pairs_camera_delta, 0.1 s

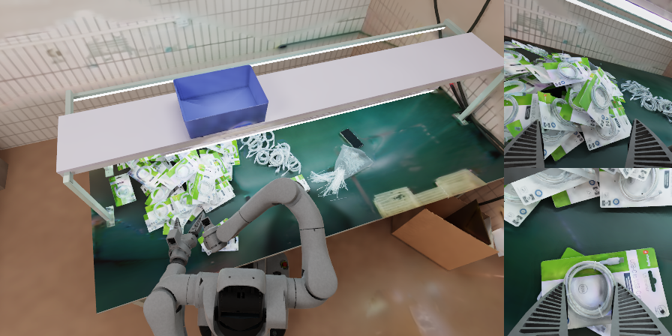R -181 341 1367, -12 23 96, 86 -46 22, 66. L -284 227 1294, 2 -59 80, 95 -23 -20, 119. Camera 1396, 2 -53 -85

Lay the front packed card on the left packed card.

R: position x=+0 y=-1 z=+1 rotation rx=+0.2 ry=-0.1 rz=+0.1 grip=-2 | L: position x=+0 y=+0 z=+0
